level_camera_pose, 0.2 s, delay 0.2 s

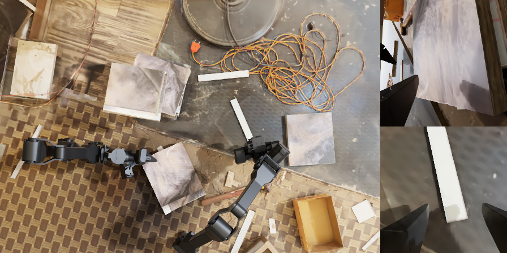R 263 1495 11, -9 87 49, 98 -1 20, 56. L -163 1491 -61, 84 51 -18, -54 83 -16, 75. Camera 1537, 0 100 6, 100 0 0
R566874253491587549598499520056 L459873235584551482446583484075

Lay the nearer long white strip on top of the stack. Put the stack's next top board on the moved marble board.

L459876235579559483439577483082
